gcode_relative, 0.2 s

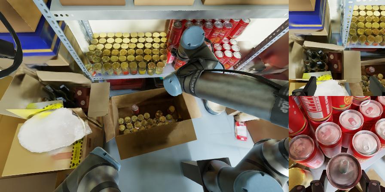R 621 -232 477, 44 -28 -85, -54 -84 0, 56. L 374 367 794, 49 2 -87, 2 -100 -1, 87. Camera 148 58 1026, 41 -8 -91, -9 -100 4

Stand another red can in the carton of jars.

T1 G91 G1 X-28.6 Y16.7 Z-0.3 A0.0 B0.0 C0.0 S30.4
